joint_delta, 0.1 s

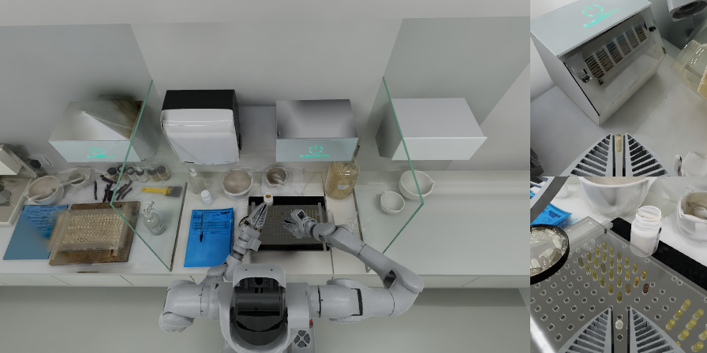R joints -40 -66 -38 -125 57 -38 -2, 483 -92 19, 49 51 -70, 71 -70 -1, 15. L joints 55 23 35 -74 45 -32 45, 511 11 135, 82 -47 34, -10 -69 -72, 9. Camera -196 -36 1421, 56 3 -83, 1 -100 -3

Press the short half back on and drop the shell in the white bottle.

R499501499501499503501499 L500500500500500500500498
